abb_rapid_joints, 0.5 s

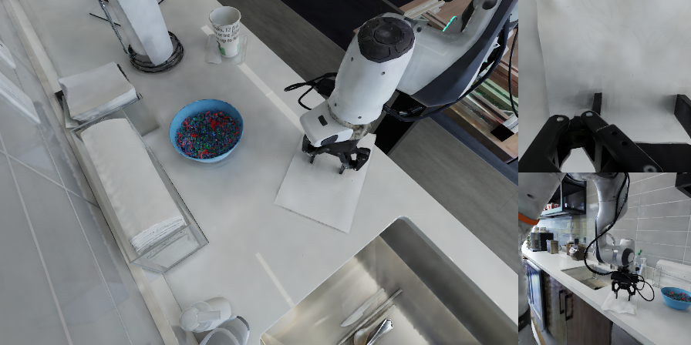R joints -12 31 16 -127 -19 156 -14, 534 56 176, 0 0 -100, -54 84 0, 70. Camera 837 218 739, -24 -37 -90, -83 55 0
MoveAbsJ [-11.8,30.8,15.7,-127.2,-18.6,156.4,-14.2], vmax, fine, tool0;
g_MoveTo 70.1;

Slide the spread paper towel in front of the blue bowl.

MoveAbsJ [-11.5,31.6,15.2,-126.9,-19.1,156.8,-14.0], vmax, fine, tool0;
g_MoveTo 30.0;
